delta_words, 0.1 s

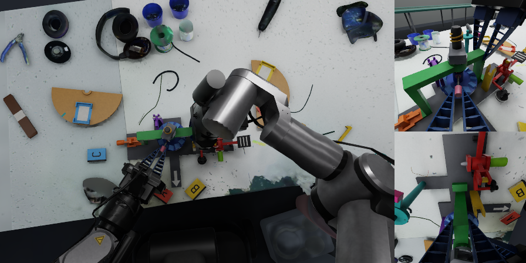R -15 745 127, -28 96 -2, 9 1 -100, 24. L -102 771 70, 44 32 84, 89 0 -46, 11. Camera 859, 0 99 17, 100 0 0

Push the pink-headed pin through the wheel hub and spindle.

R right 0 tipaway 0 close 16 L up 5 away 1 tipaway 0 close 11
